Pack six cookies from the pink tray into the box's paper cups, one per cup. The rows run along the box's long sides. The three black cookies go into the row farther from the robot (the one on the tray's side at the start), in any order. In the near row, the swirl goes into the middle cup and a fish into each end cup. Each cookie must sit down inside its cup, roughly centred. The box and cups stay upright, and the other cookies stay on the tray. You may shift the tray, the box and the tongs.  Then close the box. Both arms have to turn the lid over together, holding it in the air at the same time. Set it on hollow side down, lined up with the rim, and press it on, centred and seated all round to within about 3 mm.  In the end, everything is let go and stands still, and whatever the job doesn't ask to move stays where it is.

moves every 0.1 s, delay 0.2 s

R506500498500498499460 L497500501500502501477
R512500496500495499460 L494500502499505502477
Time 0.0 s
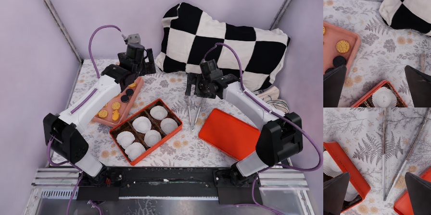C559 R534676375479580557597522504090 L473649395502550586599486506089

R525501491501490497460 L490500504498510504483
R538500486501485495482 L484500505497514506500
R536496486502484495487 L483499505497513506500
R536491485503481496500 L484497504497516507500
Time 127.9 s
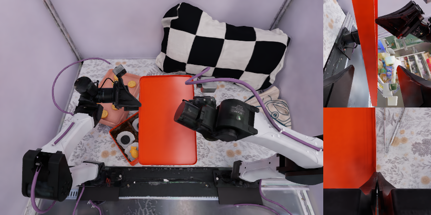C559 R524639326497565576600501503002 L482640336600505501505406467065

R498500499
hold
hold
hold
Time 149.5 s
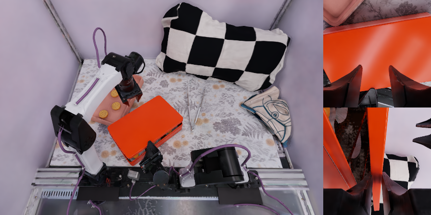C559 R481697315442509581495400507016 L461670358485597519586504551039

R499502493
R499502494501501499490
R499503495
R498503496502500499490
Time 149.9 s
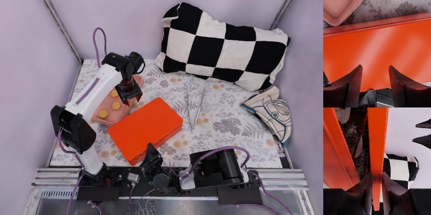C559 R482697313442509581495400507016 L461670358485597519586504551039

R498504498503500499490
R498504498503500499490
R499503498503500499490
R499502498
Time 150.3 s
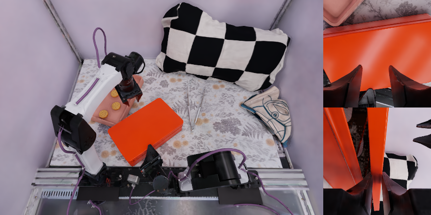C559 R482699312443508582494400505016 L461670358485597519586504551039

R500501499502499500490
hold
hold
hold
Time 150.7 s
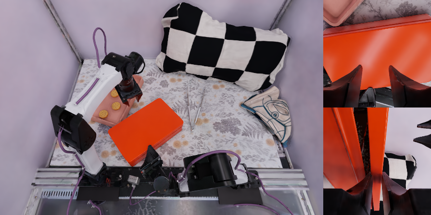C559 R482700312443506582494400504016 L461670358485597519586504551039

hold
hold
hold
hold
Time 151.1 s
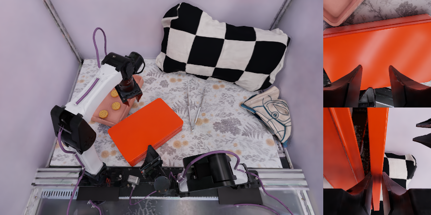C559 R481700312443506582495400503016 L461670358485597519586504551039

hold
hold
hold
R500501500500500499490
